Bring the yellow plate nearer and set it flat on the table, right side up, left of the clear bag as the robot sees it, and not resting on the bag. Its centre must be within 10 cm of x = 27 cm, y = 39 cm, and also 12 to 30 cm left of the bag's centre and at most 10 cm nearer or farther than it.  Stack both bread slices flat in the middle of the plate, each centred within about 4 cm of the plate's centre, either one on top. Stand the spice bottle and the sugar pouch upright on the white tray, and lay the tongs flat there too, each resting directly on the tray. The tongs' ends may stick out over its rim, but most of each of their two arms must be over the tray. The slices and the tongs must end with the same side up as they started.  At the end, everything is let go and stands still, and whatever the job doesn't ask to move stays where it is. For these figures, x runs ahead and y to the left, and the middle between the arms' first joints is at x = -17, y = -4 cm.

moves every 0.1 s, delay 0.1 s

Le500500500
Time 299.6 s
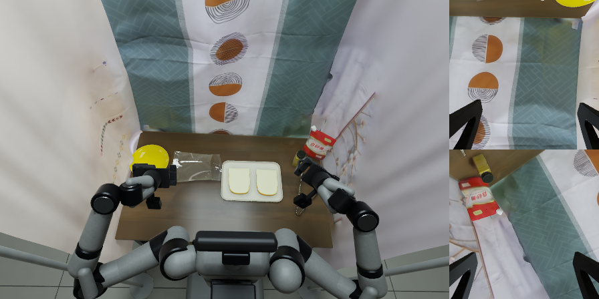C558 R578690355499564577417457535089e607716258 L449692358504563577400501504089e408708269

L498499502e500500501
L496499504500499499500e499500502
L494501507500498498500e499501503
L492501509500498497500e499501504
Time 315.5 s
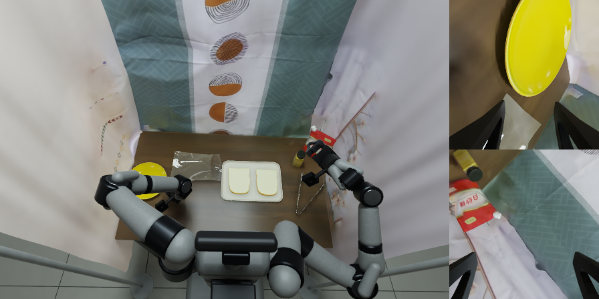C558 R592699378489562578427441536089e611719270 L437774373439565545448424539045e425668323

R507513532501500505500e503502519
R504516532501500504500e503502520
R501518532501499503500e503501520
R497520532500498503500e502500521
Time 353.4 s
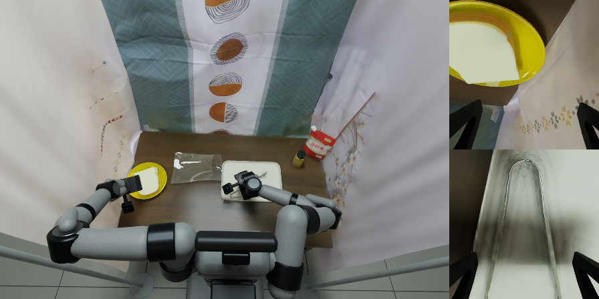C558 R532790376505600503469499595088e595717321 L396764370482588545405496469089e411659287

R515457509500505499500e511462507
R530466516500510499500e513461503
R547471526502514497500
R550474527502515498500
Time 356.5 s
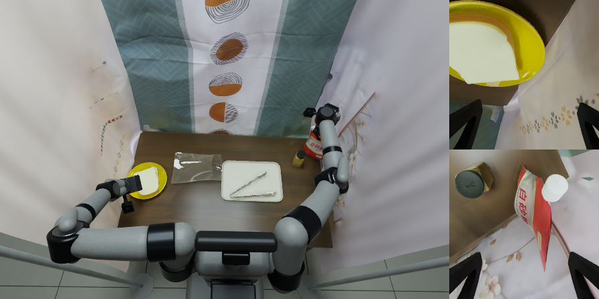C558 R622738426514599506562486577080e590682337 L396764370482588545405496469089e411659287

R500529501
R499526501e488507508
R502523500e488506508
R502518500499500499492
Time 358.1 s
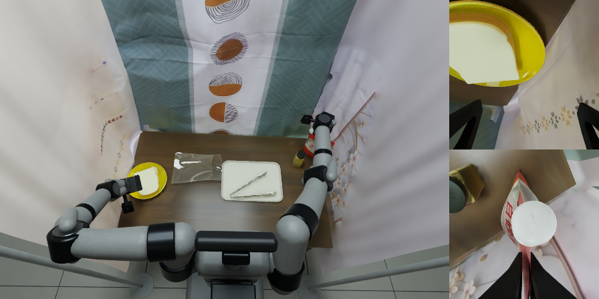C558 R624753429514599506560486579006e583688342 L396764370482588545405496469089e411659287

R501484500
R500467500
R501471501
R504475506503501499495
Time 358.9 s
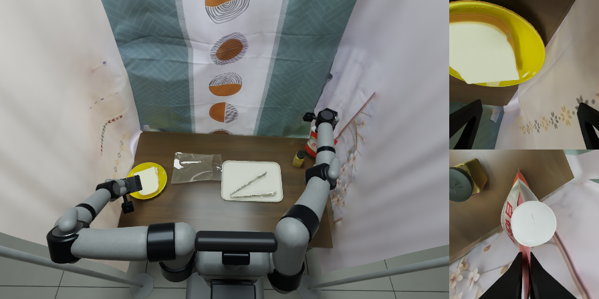C558 R625747427514599504560488579005e583684342 L396764370482588545405496469089e411659287

R498496503
R499496502
R500496502
R499496503
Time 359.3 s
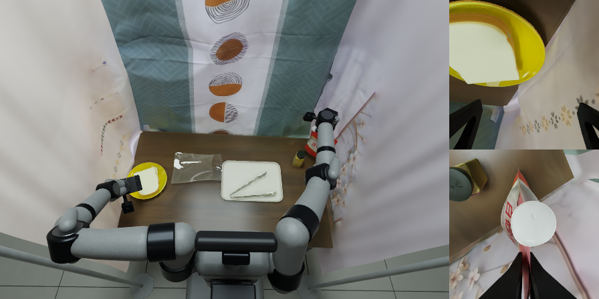C558 R625747427514599505561488579005e583684342 L396764370482588545405496469089e411659287

R499498502
hold
hold
hold
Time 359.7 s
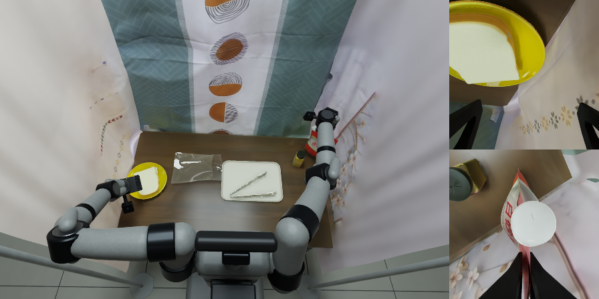C558 R625746428514599505561487579005e583683342 L396764370482588545405496469089e411659287

R476497505499493500495
R452495510499487500495
R439490517500485501495
R444486517501486500495
R449490511499487499495
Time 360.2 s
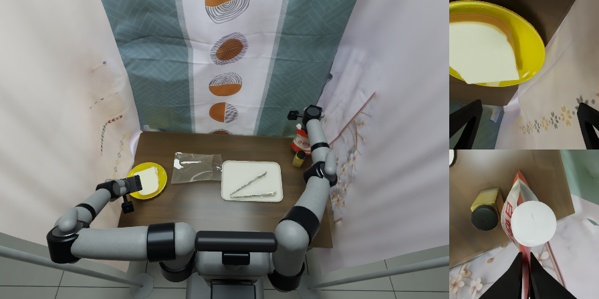C558 R605745432513599506545489589005e581681342 L396764370482588545405496469089e411659287

R445496508497486500495
R441499503497485501495
R438497500498483501495
R440497493498483501495
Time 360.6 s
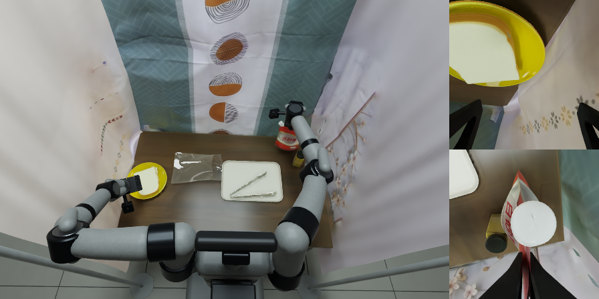C558 R583742435512599505526492596005e578680342 L396764370482588545405496469089e411659287

R446499486498484500495
R451502477498485500495e506489493
R456504472498486500495e507488492
R461502470499486500495
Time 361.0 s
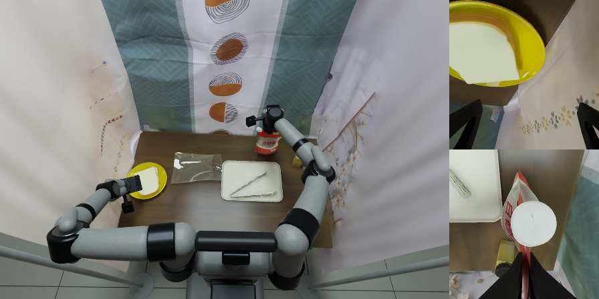C558 R557743428510599504500496600005e579677341 L396764370482588545405496469089e411659287

R463501468500486501495
R464504463499487500495
R465506462499487500495
R464509462499487501495
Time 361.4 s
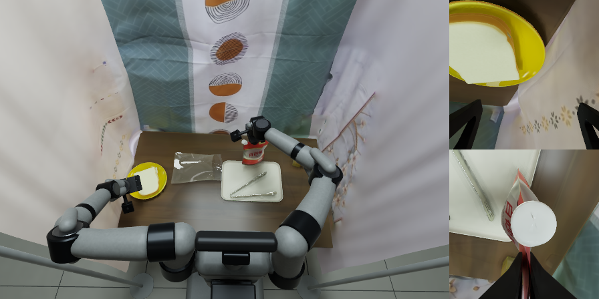C558 R539745413509600504478498598005e583674338 L396764370482588545405496469089e411659287

R463510462499487501495
R478511478500492500495
R492512492
R502514503
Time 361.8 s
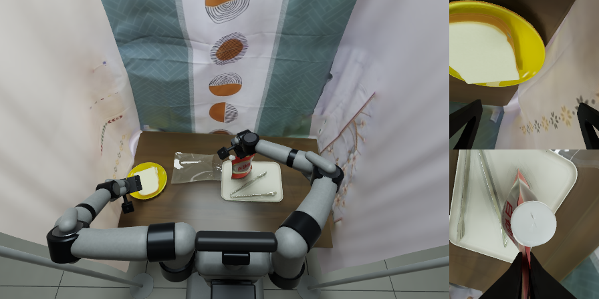C558 R526749400507600503462500593005e583674337 L396764370482588545405496469089e411659287

R503518502
R503514502
R502509501
R501504502500501500540
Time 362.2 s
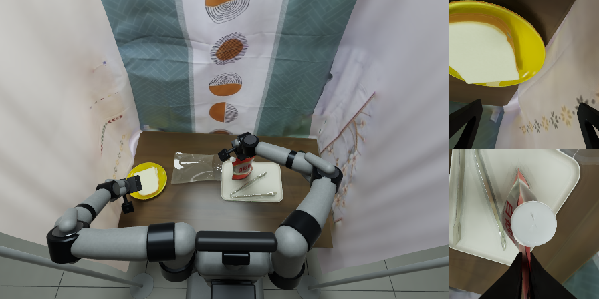C558 R527753400508600503463500593005e583676337 L396764370482588545405496469089e411659287

R500504502500501500540
R501504502500501501540
R502504502500501500535
R502503502500501500522
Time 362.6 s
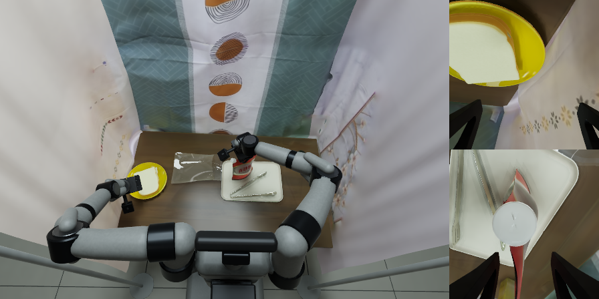C558 R527753400508600504463500593048e583676337 L396764370482588545405496469089e411659287

R501502500500500500509
R500502499
R500502499
hold
hold
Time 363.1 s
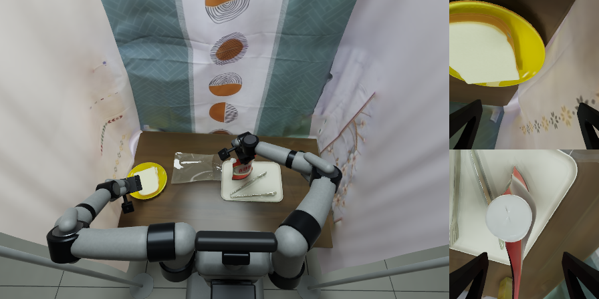C558 R527753401508600504463499593069e583676337 L396764370482588545405496469089e411659287

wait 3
R499491499499500500509
R498481499500500500509
R497466499500500500505
R497454500
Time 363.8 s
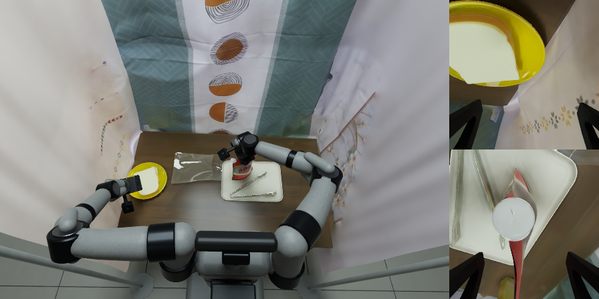C558 R526750400508600504463499593076e583675337 L396764370482588545405496469089e411659287

R514466503502496498500
R529485502503492496500
R547504504505489494500
R555516505506486493500
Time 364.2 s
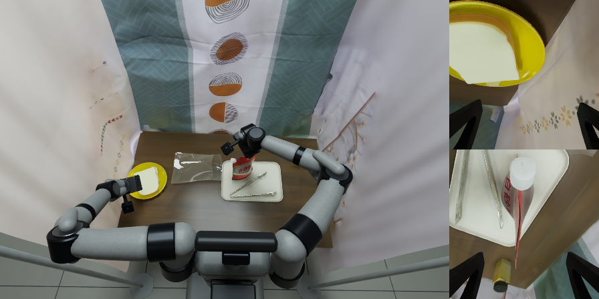C558 R532739402510599509455496589076e587668332 L396764370482588545405496469089e411659287

R557519506507485493505
R556519505507486493505
R556521503506486493505
R556520504505485493500
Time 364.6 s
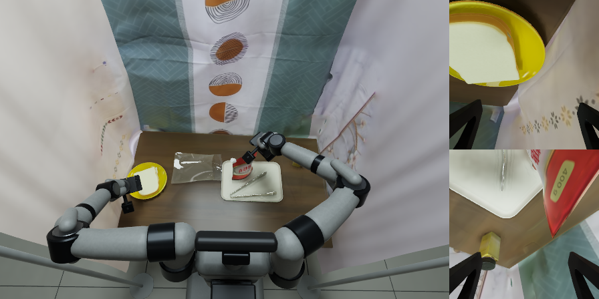C558 R551745404516596521438493578080e595667324 L396764370482588545405496469089e411659287

R558520505506486492500
R558521505506486492500
R556522504505486493500
R557521504506486493500
